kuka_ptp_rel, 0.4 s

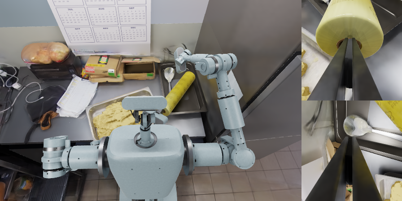R joints 53 103 -73 -69 -33 -24 -53, 728 -221 269, 50 9 -86, -85 -13 -51, 0. L joints 39 101 -13 -100 11 82 -48, 405 -115 139, 63 -43 -64, -56 -83 0, 0. Camera -198 -9 1271, 52 -2 -85, -2 -100 1

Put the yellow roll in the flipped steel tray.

L: PTP_REL {A1 -2.89, A2 2.31, A3 0.83, A4 4.87, A5 -1.22, A6 -0.65, A7 -2.90}
